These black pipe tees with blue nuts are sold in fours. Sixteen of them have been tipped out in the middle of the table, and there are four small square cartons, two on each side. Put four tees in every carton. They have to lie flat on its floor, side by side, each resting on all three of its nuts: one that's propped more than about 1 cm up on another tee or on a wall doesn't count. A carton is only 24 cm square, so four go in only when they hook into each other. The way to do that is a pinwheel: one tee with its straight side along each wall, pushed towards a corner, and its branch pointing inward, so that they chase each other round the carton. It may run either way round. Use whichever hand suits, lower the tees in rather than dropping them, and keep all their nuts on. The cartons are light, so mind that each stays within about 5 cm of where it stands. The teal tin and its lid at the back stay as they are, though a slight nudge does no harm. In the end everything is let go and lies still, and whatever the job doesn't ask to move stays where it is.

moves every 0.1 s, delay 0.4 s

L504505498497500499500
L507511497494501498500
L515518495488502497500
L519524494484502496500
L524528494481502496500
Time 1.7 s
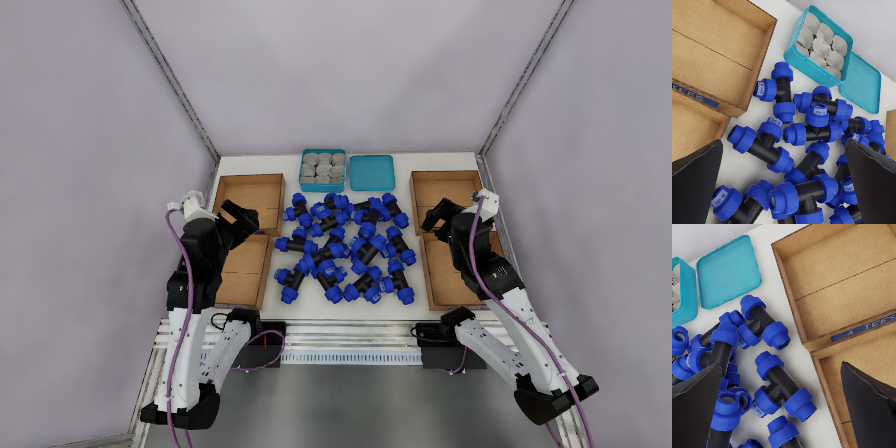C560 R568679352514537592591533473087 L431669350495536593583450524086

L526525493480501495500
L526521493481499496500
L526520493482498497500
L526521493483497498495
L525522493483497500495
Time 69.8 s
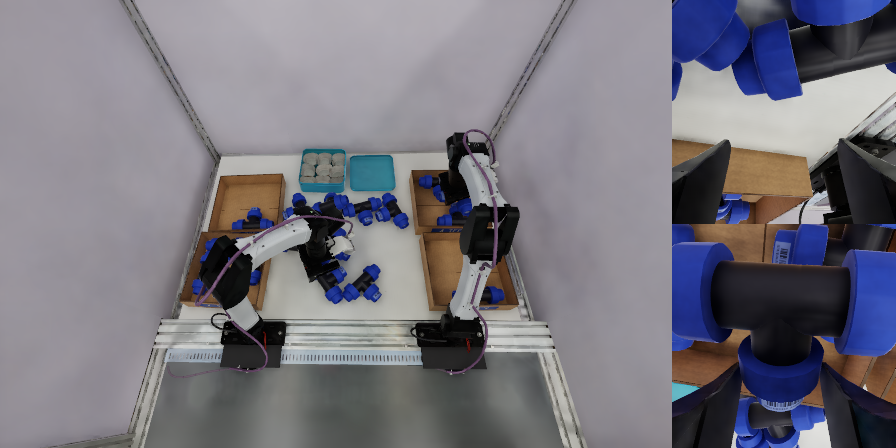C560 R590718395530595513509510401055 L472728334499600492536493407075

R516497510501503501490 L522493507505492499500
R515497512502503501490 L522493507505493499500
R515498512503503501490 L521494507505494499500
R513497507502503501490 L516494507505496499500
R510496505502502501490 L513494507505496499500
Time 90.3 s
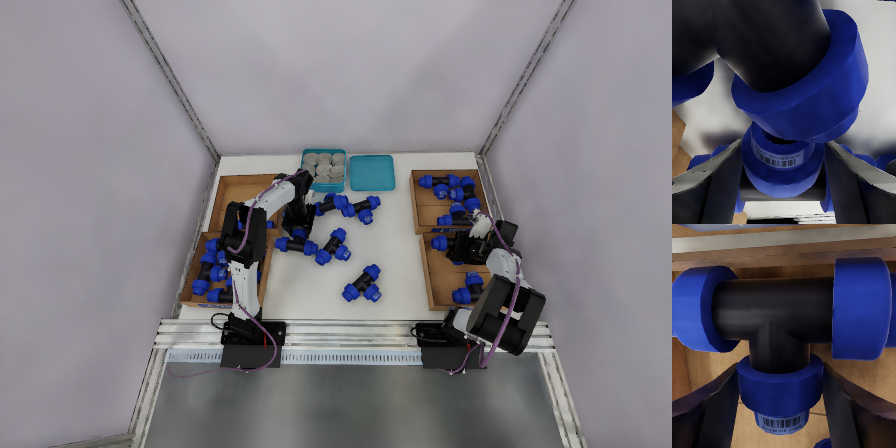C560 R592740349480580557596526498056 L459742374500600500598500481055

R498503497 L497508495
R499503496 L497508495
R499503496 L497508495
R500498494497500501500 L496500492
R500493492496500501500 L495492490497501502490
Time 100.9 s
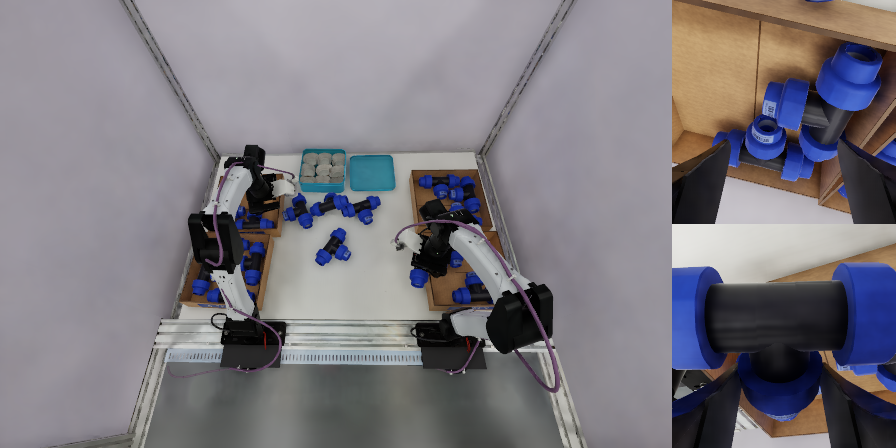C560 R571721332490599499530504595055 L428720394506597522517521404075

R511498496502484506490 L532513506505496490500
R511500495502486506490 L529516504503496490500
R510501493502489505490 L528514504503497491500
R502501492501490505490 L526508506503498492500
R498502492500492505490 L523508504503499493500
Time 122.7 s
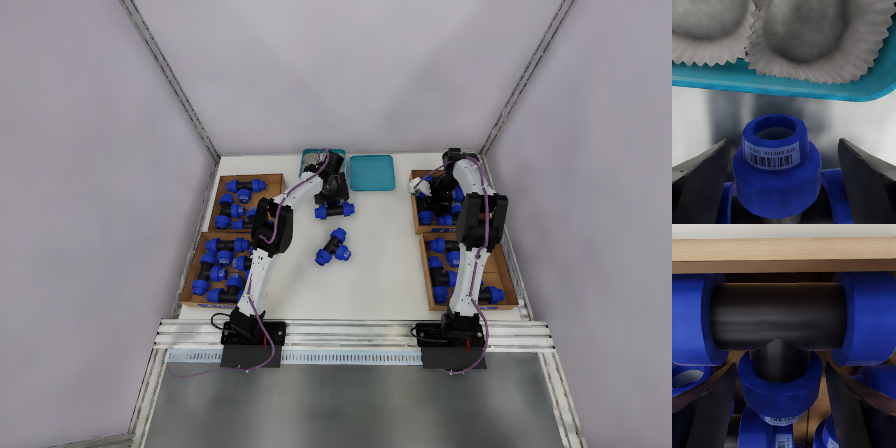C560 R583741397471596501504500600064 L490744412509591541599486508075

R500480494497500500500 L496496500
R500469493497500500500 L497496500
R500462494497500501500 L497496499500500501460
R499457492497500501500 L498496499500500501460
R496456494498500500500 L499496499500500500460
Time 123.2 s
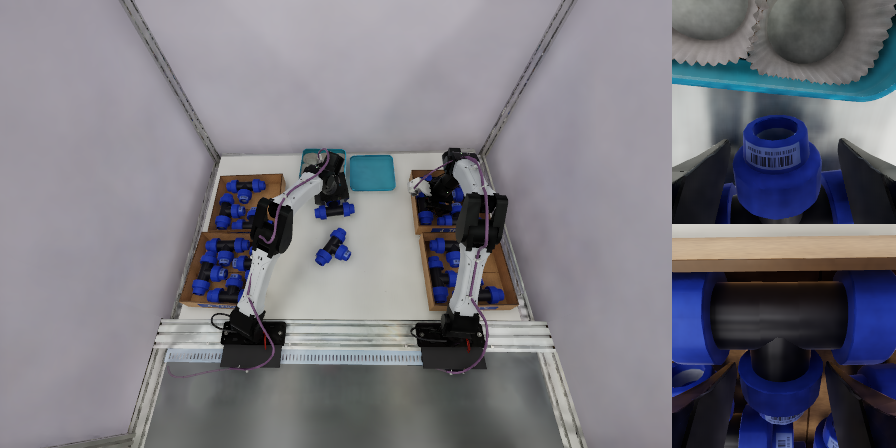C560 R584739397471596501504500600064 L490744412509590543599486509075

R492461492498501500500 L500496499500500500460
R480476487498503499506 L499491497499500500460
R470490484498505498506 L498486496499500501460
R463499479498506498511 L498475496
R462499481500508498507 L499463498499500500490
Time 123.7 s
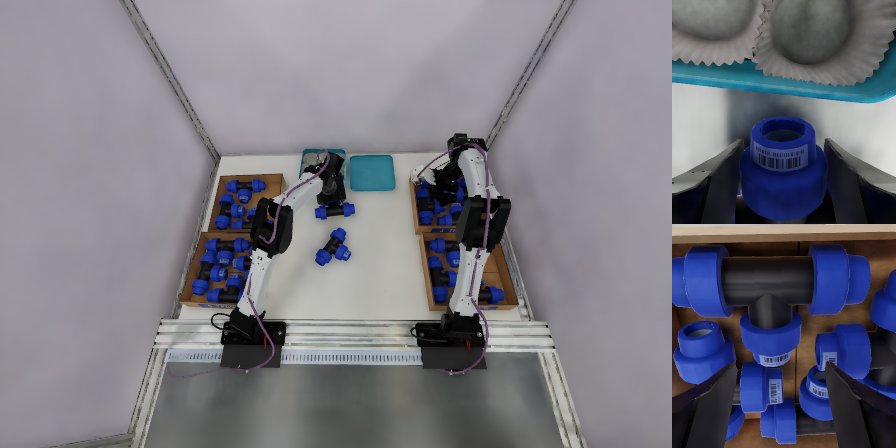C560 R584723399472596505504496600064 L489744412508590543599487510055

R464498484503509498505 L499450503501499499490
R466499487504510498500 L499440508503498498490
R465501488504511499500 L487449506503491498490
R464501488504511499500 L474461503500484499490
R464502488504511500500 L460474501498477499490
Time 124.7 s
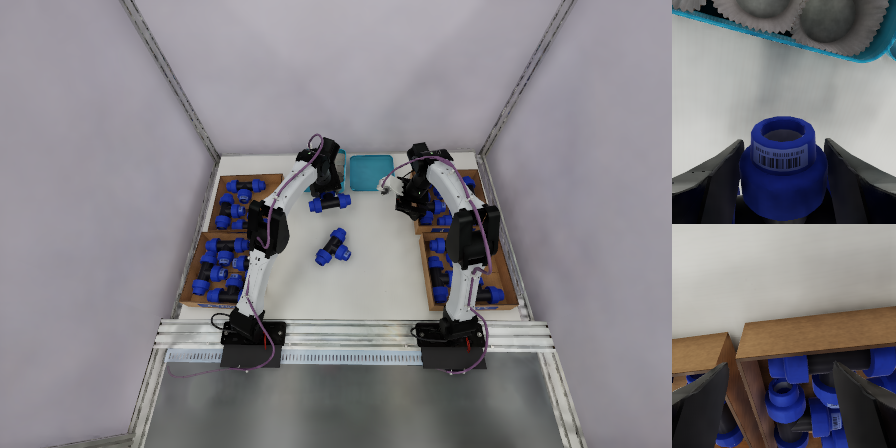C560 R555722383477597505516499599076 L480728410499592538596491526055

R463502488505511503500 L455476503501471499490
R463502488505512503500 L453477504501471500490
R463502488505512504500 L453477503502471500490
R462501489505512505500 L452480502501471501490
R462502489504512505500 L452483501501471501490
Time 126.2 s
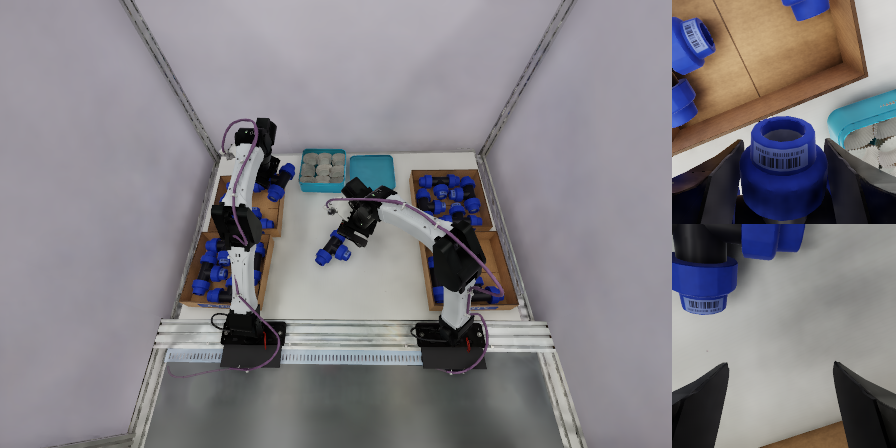C560 R512725363473595517543496590076 L431710412466591524532487594055

R479506499502507505500 L480527505500488502490
R479508498502505504500 L480528506499489502490
R485508501502504503500 L482523506500492502490
R488510502501504502500 L485516508501493502490
R491511503501504502500 L488519506500495502490
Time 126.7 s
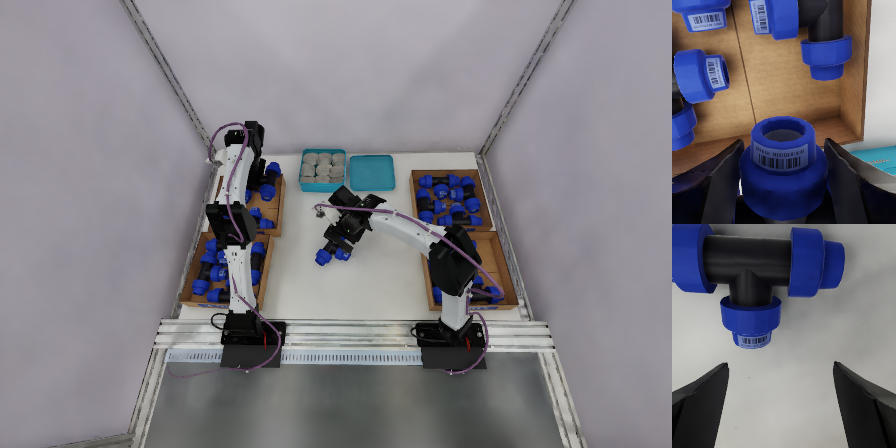C560 R502725358468592521551498586076 L420713413460590517510486598055

R491513502500503501500 L489519504499496501490
R490514501 L489522502498496501490
R490515500500502501500 L489519502499496501490
R490515501 L489516503500496501490
R492516503 L490512503500497501490
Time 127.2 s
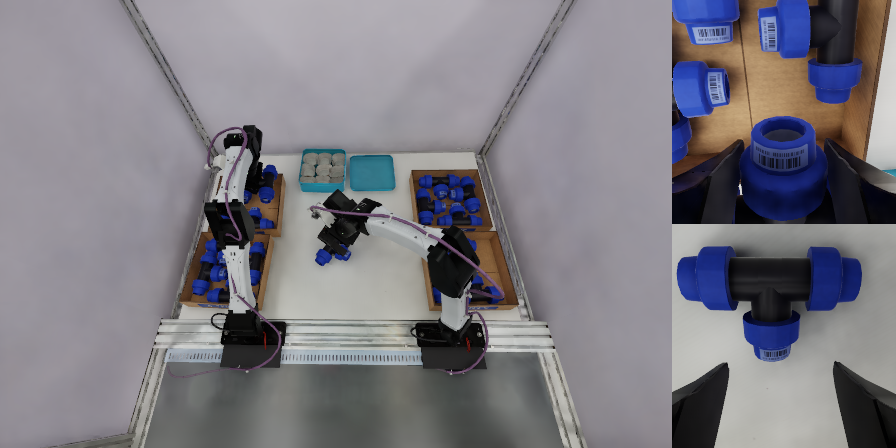C560 R497724356466591523555499584076 L417719413458590513503487599055

R494515504 L491506505501497501490
R496514505 L492503505501497501490
R497514505 L492503504501498501490
R497515505 L492503504
R498513504 L492503504
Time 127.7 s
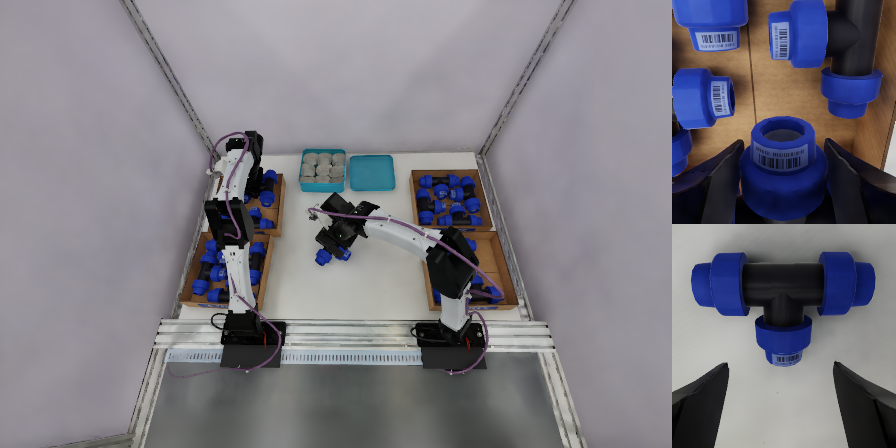C560 R495725355465591523555501583076 L416723412458590510501489599055

R498508503 L493503504
R499502502 L495503503
R498498501 L497503503
R499498501 L500503503
R500498499 L501503503
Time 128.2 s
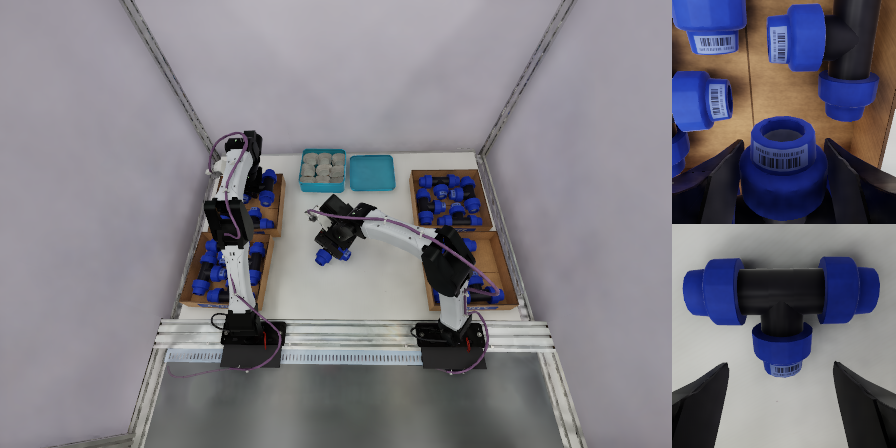C560 R495729356466591523556500583076 L415723412458590510500489599055

R500498499 L501504502
R501498499 L501504500
L501503499
L501502499
L501502499
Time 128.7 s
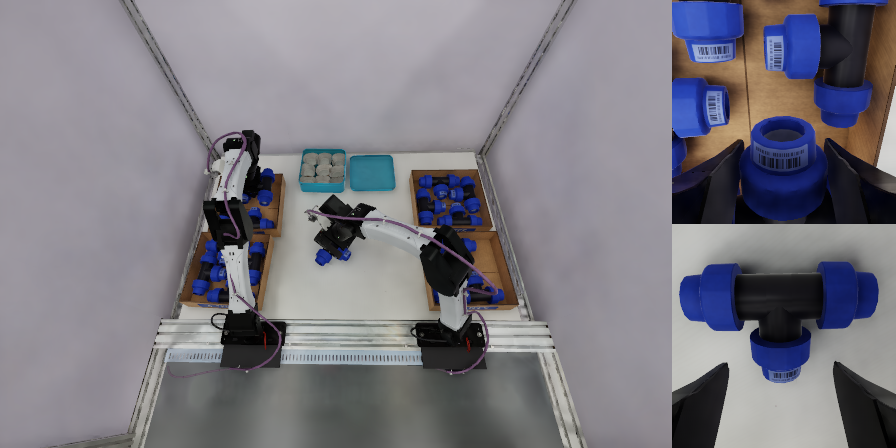C560 R494729356466591524556500583076 L414723413457590511500487599055

L501502499
L501502499
L501502499
L501502499
L501501499
L501501499
L501501499
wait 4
R497504502501500502500 L499508503502500500490
R495510503 L498515506504501501490
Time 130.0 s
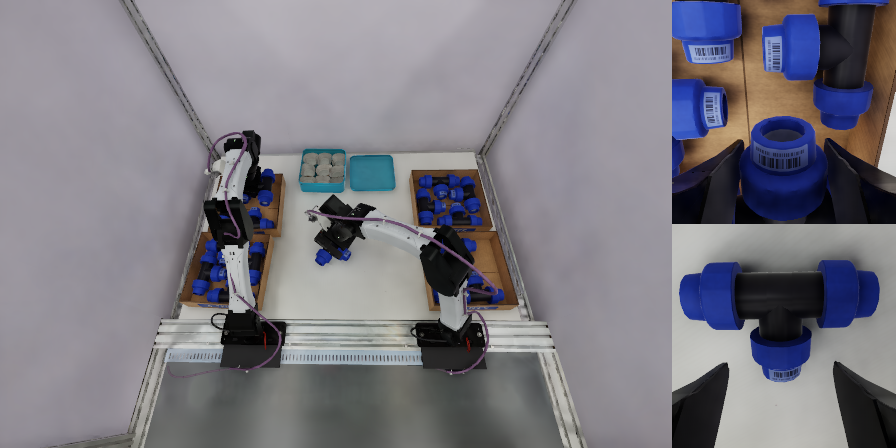C560 R494729356466591523556500583076 L414724413457590511500488599055

R495522503 L499525505504501501490
R494530504501500503500 L499522506505501501490
R495534504 L501513509507500501490
R495534505 L503507511508500501490
R494529505500500502500 L504504510508500501490
R494526505500500501500 L504504507506500500490
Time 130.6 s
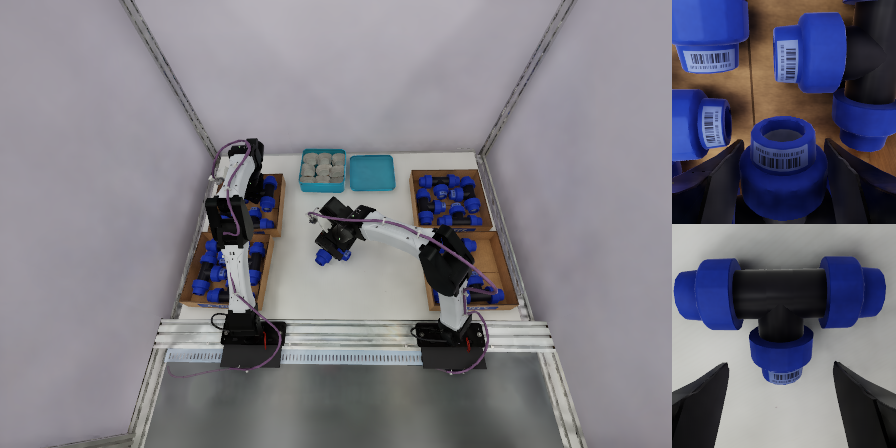C560 R495732355466591523556500583076 L414734412457590507500492600055

R495521505 L504501505505500500490
R497517504 L503499503504500500490
R497514503 L503498502504500500490
R497513503 L503497502503500500490
R498513502 L503497502
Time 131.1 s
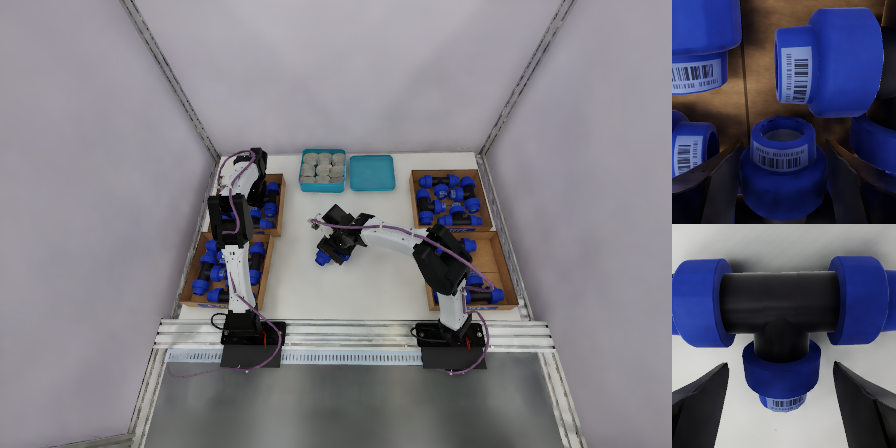C560 R495739355465591524556500583076 L414743412457590508499490600055

R498513502 L503498502
R499512501499500499460 L503497502
R500508501499500499460 L503497502
R500502501500500500460 L503497502
R500501501500500500460 L503498502
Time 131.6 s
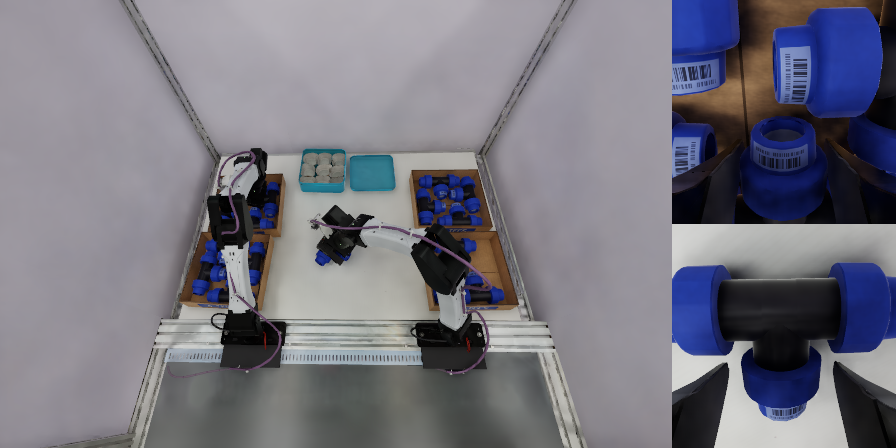C560 R494741356465590524556500583076 L414743413456589510499489599055

R500501501500500500460 L503498502
R500501501500500500460 L503498502
L503498502502500499514
L502498502501500499508
L502498502501500499508
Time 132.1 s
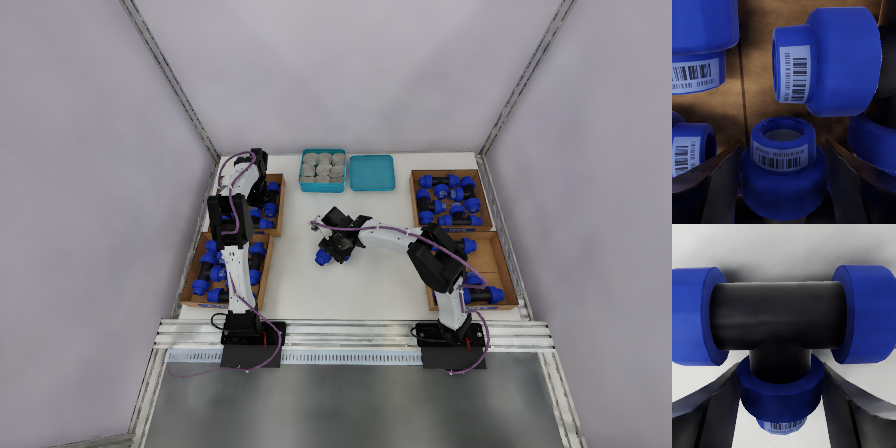C560 R494743356466591524556500583055 L414743413456589510500488599055

L502500497
L501500497
L501500497
R501494499499500500490 L500497496
R503487497498500499490 L500495494
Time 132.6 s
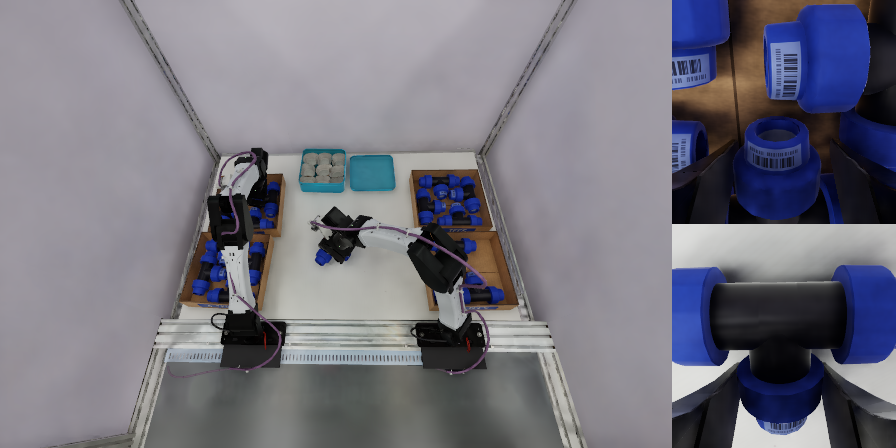C560 R494743356466591524556500583055 L414742414456589513499485599064

R503475497 L500489494
R503463497 L500483494498501499500
R510454498499505499490 L500476493
R514447501501510501490 L500470493
R526450501501518501490 L498465494
R535450501502524502490 L498463496
R540452503503529502490 L497463497500500500506
R546460500502531501490 L497464497500500500506
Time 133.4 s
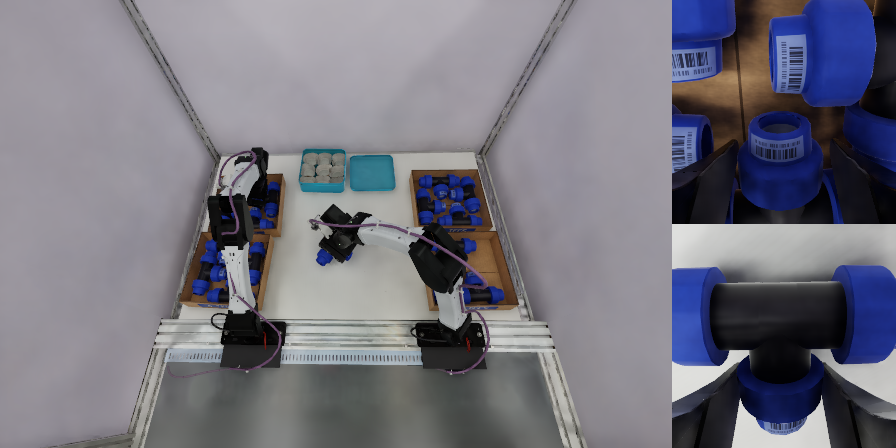C560 R496740354469593521557500582055 L415741413457589511499487599063

R549469496500531499490 L497465496499500501511
R551474494499531499490 L497468494499500501507
R550475494500532499490 L497470493498500501505
R550473494501532499490 L496473493
R549472495502532499490 L496473494
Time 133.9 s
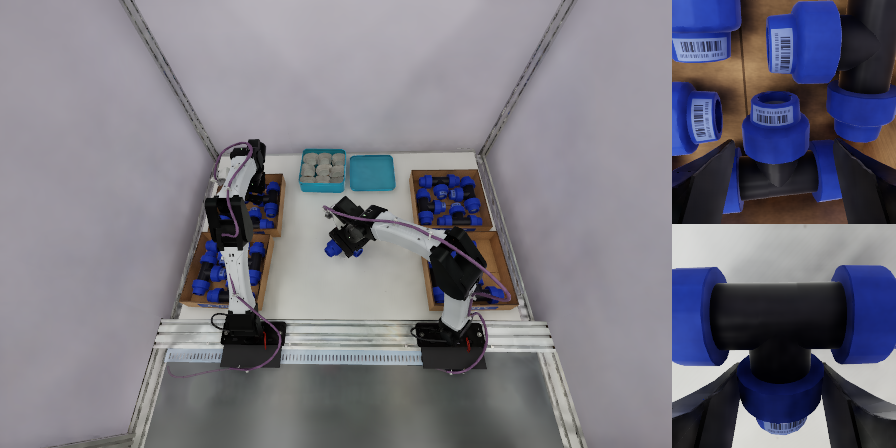C560 R508730354476593527578502562055 L416730413457589512499486599071

R549472495502532499490 L496476494
R551474494502532498490 L496485495496500501500
R552476493501532498490 L496495496495500501500
R552477491501531497490 L496505495494500501500
R552478491501531497490 L496510495494500501500
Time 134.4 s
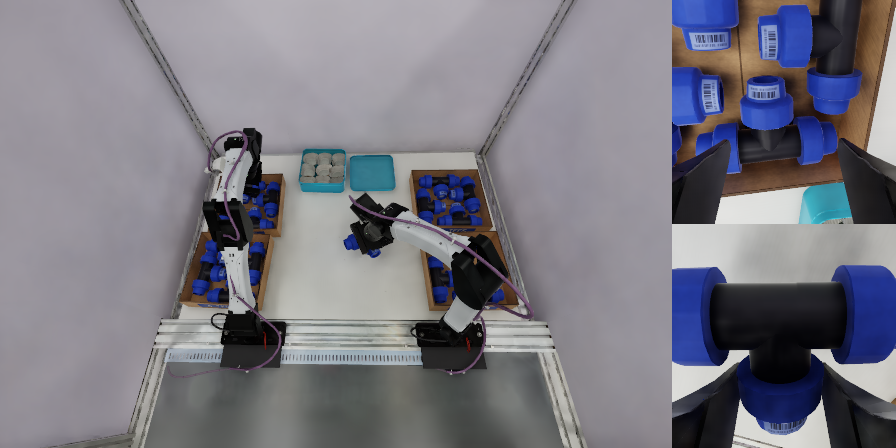C560 R522727352487595530594502535055 L416718413457589515499483599075

R552478490502531497490 L496511495494500501500
R552479490502531497490 L496510497496500500500
R553482490502531496490 L496510498496500500500
R553485490502531496490 L497510498496500501500
R553488489501531495490 L497510498496500501500
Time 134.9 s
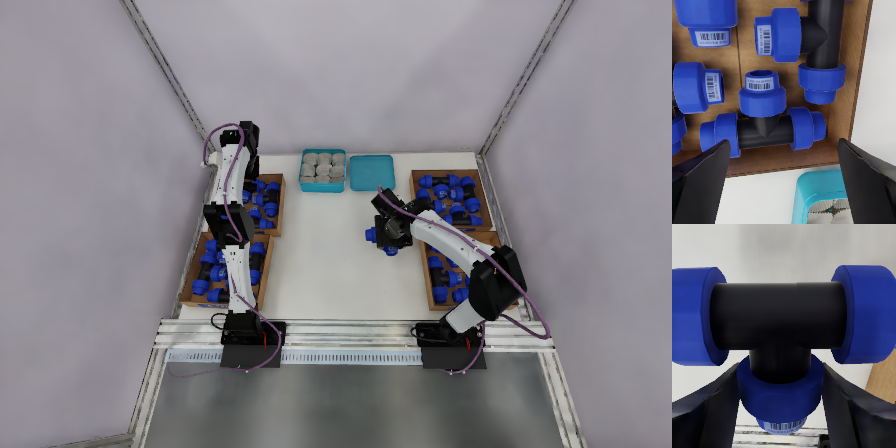C560 R539722351499595531600502496055 L416712413457589515499483598075

R553490488501531495490 L498508499
R552490487502530495490 L497502500
R552490487502530495490 L498496501
R552490486502530494490 L499495501
R552490487502530494490 L499498500
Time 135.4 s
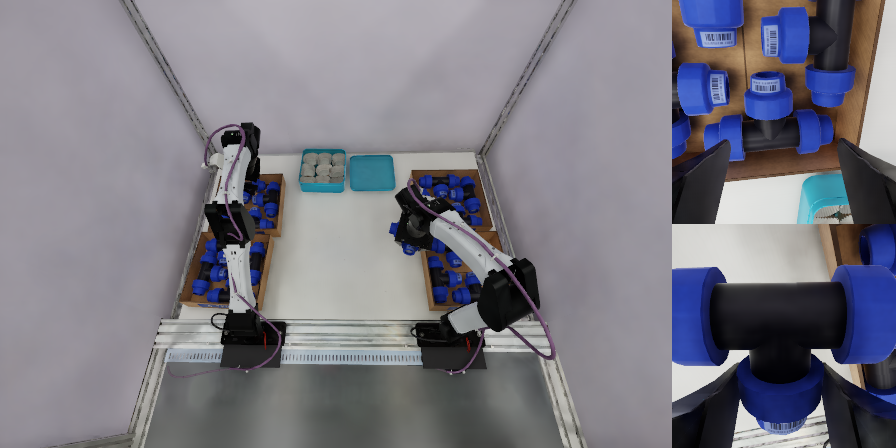C560 R553720350510595529593501464055 L416715413457589513499486599075

R552491486502530494490 L499501499
R552491485502529494490
R551491485502529493490
R550492485502529493490
R550493484501529492490
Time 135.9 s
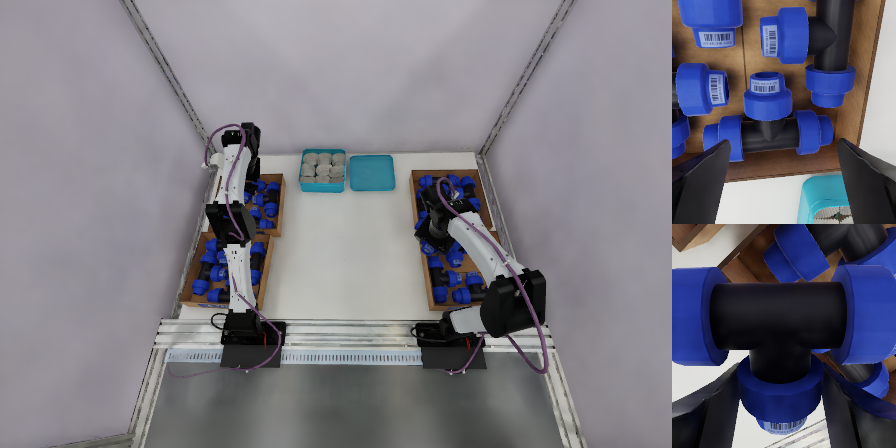C560 R571720348521595522572500431055 L416714413457589513499486599075

R550493483501529492490
R550493483501529492490
R548494483500528492490
R536494485499521492490
R532497486499518492490
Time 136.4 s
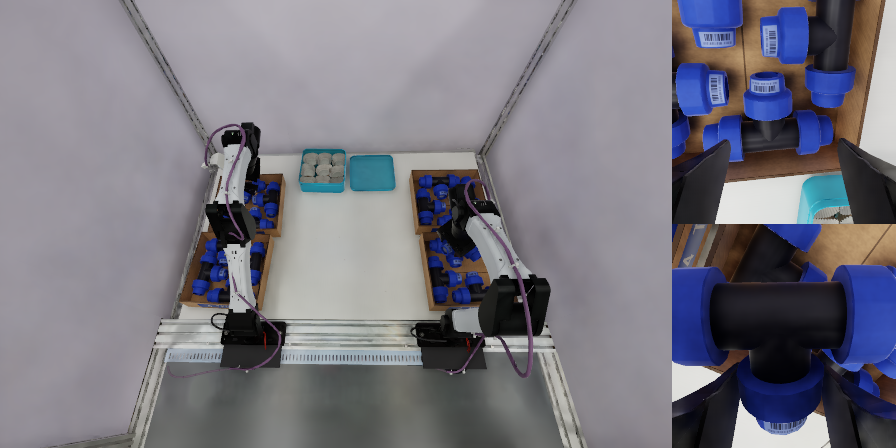C560 R587720347530594515544500410055 L416715413457589513499486599075

R528498488499516493490
R528498489499515493490
R528498489499515493490
R521497490499511493490
R517498490499509493490
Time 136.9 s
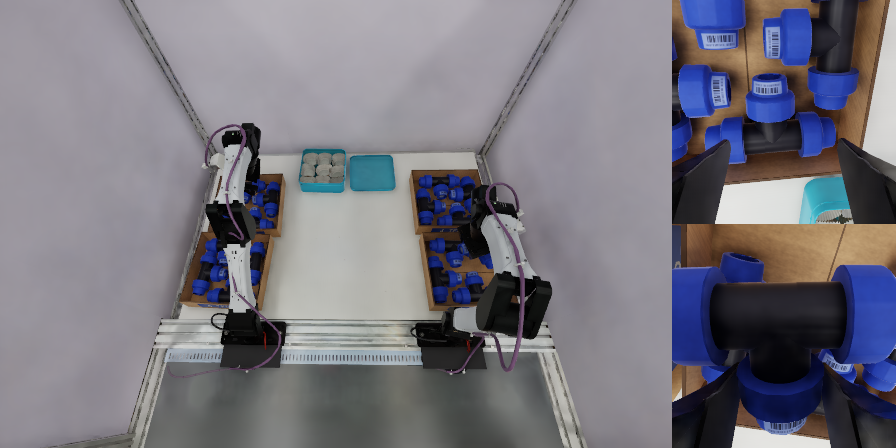C560 R598721345535593508521500402055 L415715413456589512499487599075

R515499490498507494490
R516500489498507494490
R516501489498508494490
R516501488498508494490
R515499489498507494490
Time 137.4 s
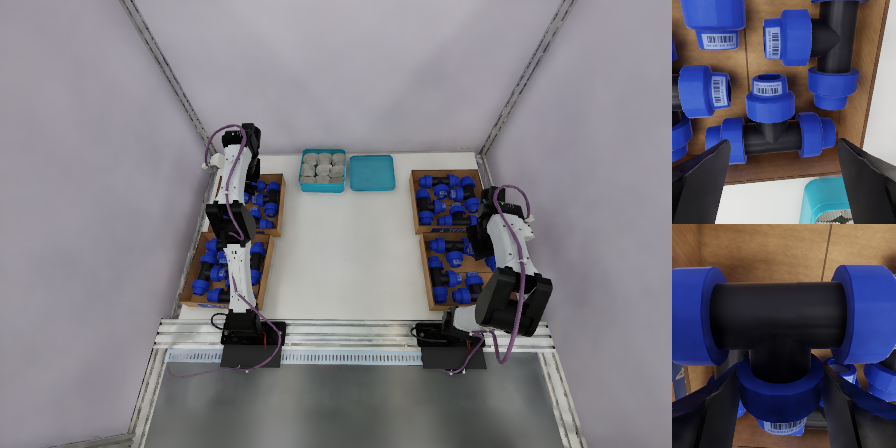C560 R604723344537593504508501400055 L415715413456589512499487599075

R513497490498505494490
R511495491498504494490
R509494491498503494490
R509494490497503494490
R509494490497503494490
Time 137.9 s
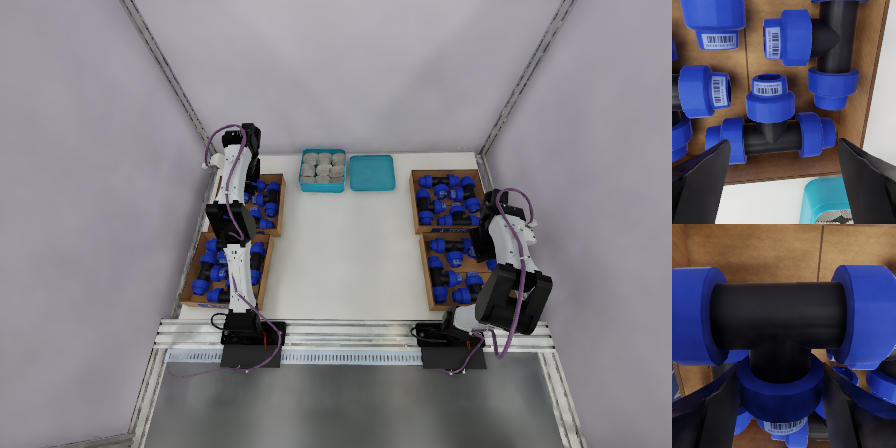C560 R606725343537593501502500400055 L415715413456589512499487599075

R508494490497502495490
R505495491498502496490
R503495492498501498490
R500495495
R499496498
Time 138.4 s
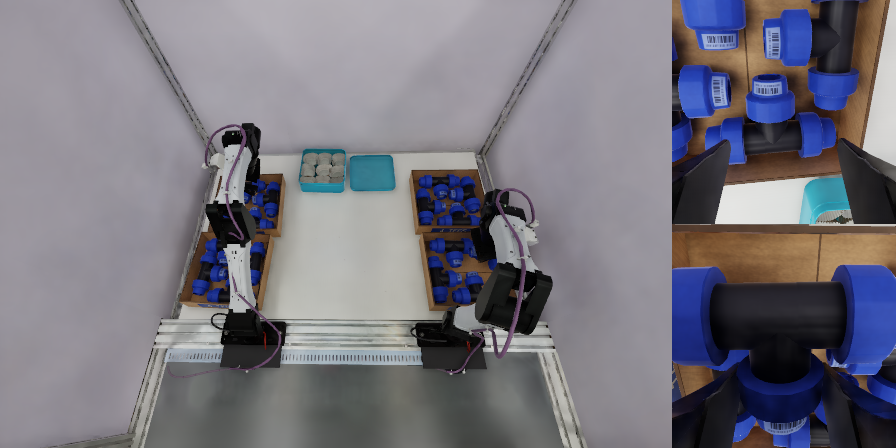C560 R608725343540592500500500400055 L415715413456589512499487599075

R499497500
R500498502
R500499502
R500499502
R500499502
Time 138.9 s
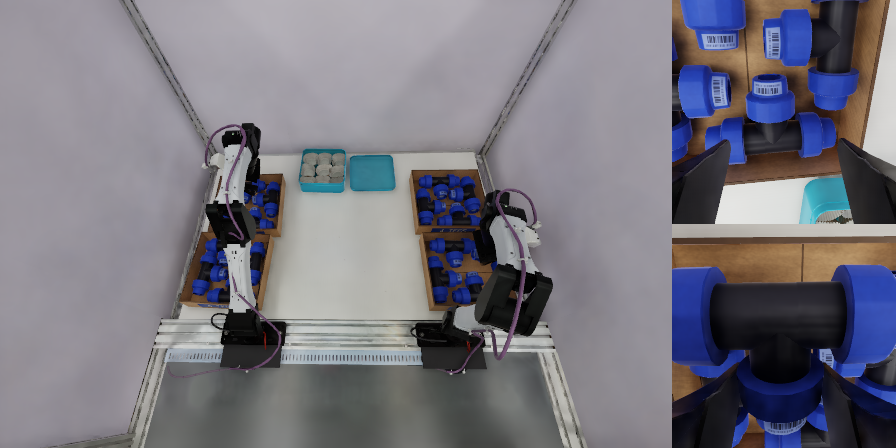C560 R608724341542591497499497400055 L415715413456589512499487599075

R500499502
R500499502
R500499502
R500499502
R499499502
R502503505503500499490
R504508508504500498490
R505519508504500498490
R504531506503500498490
R505538501
R506539501
R507534503500499499490
R506531503499499500490
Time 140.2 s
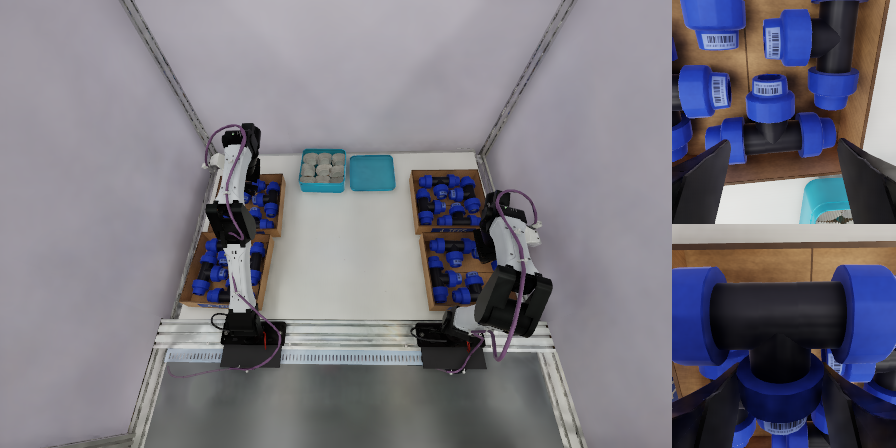C560 R609726342543590500499501400055 L415715413456589512500487599075

R504526502
R502523499497499500490
R500518498497499501490
R500515498
R500512498498499500514
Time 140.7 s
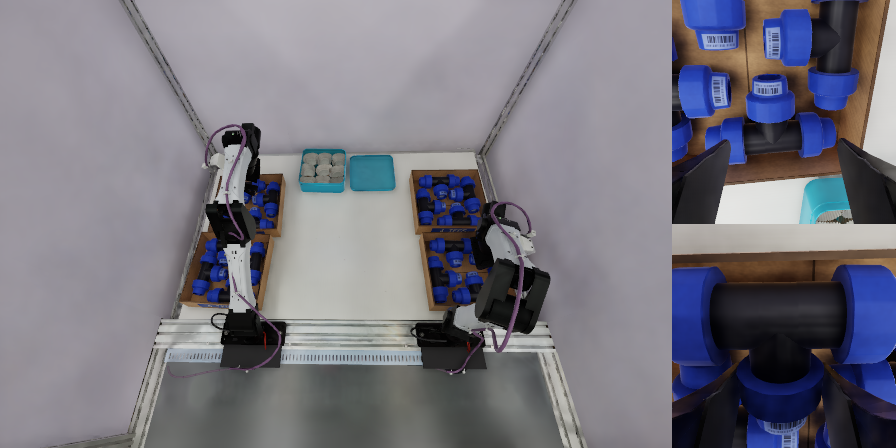C560 R611736341544590500498502400055 L415715413456589512500487599075

R500511497498499500509
R500511497498499500509
R499511496
R498511495497499501500
R497509495497499502500
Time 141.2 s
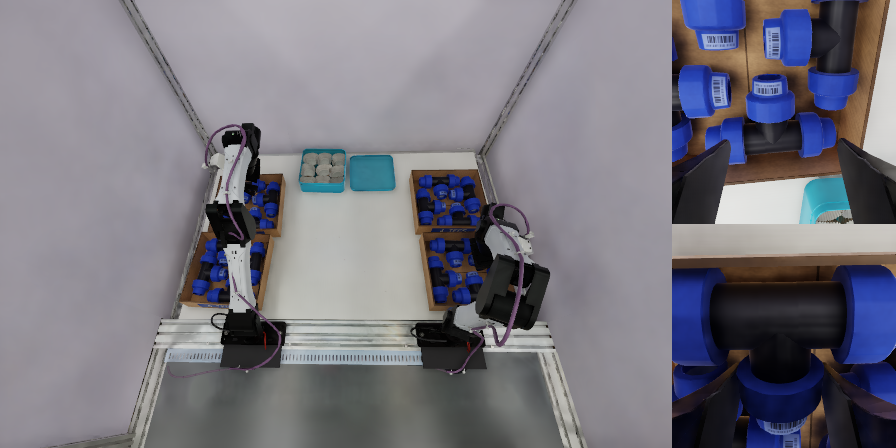C560 R611739342544590500498502400064 L415715413456589512500487599075

R496501494496499502500
R494493492495499503500
R494481491495499503500
R494469491496499503500
R495455495498500502500
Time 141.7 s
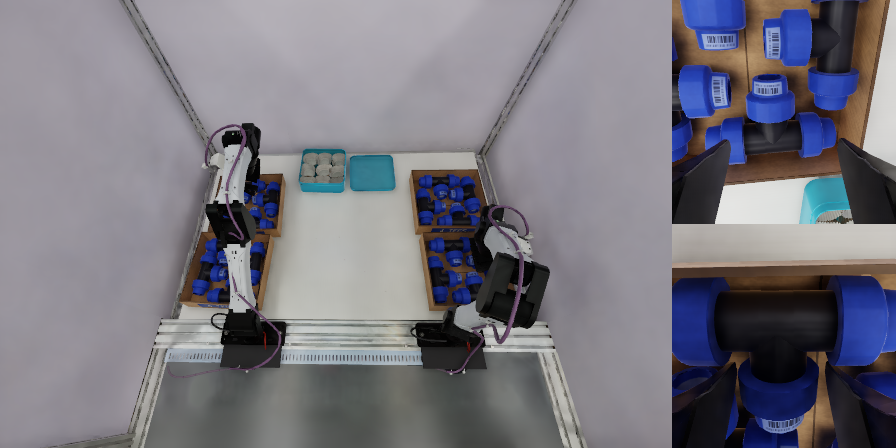C560 R612740342545589500498501400064 L415715413456589512500487599075

R496446498
R497442500
R497443498
R497450499501500501512
R497456499502500501512
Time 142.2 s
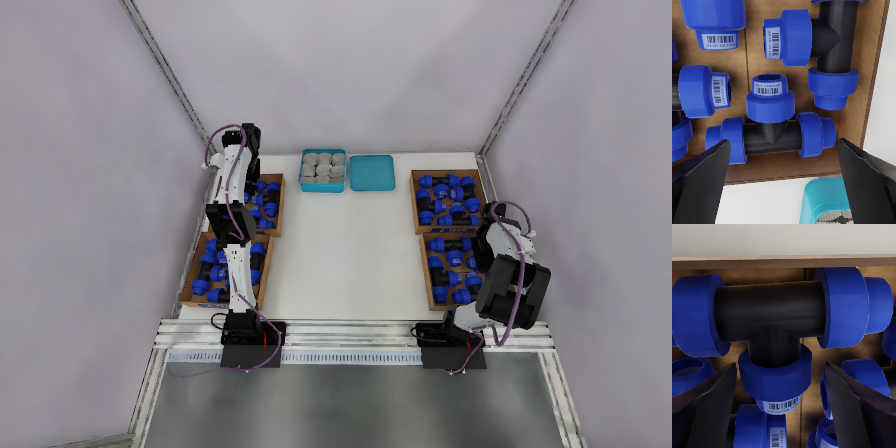C560 R611735340543590496499496400064 L415715413456589512500487599075

R496469498502500501510
R495478497
R495484498
R496486499
R497486501503500500500
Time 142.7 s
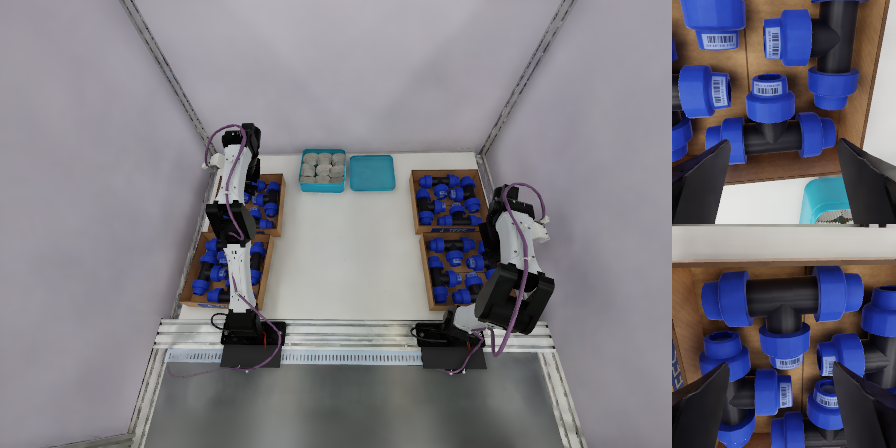C560 R612718342544590497499498400075 L415715413456589512500487599075

R497485502504500500500
R497487503504500500500
R498491502
R498497501
R498501501
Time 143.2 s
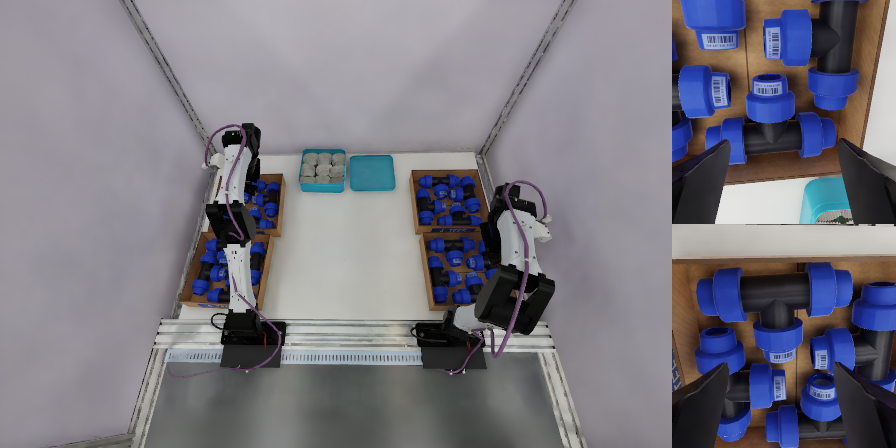C560 R612716341543590496499497400076 L415715413456589512500487599075

R498502501
R499502502
R499502501
R500502501
R500502501
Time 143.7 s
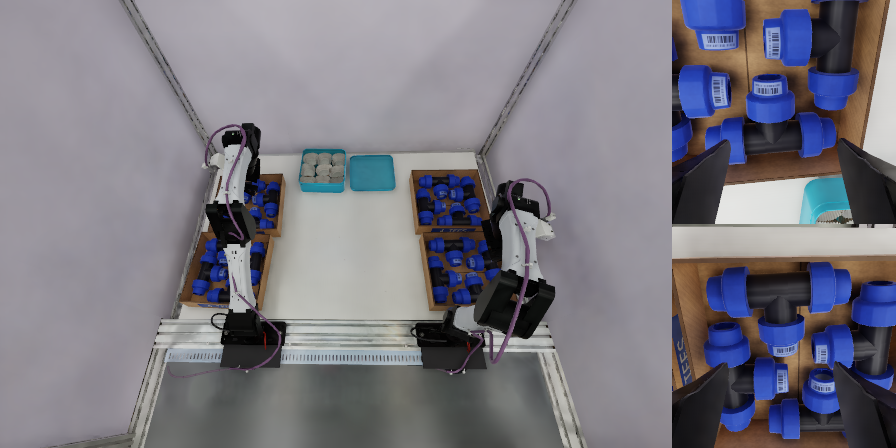C560 R612714341544590498499499400076 L415715413456589512500487599075

R500502501
hold
hold
hold
hold
